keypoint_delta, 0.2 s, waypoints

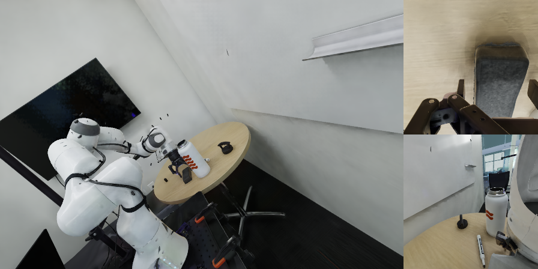R -470 548 1009, 5 95 -30, 99 0 16, 76. Camera 566, -22 34 91, 84 55 0

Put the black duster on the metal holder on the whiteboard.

R498498500544500507456500493
